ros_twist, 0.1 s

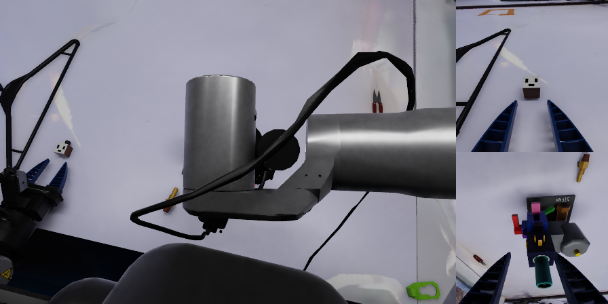R 326 5 240, 30 -3 -95, 13 99 1, 62. L 284 470 22, 94 1 -34, 2 -100 0, 44. Camera 127 -17 776, 36 8 -93, 22 -98 0

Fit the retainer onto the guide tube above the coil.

right_twist: {linear: {x: -0.072, y: -0.115, z: 0.000}, angular: {x: 0.13, y: 0.21, z: -0.27}}
right_gripper: {position: 0.032}
left_twist: {linear: {x: 0.000, y: 0.000, z: 0.000}, angular: {x: 0.00, y: 0.00, z: 0.00}}
left_gripper: {position: 0.044}
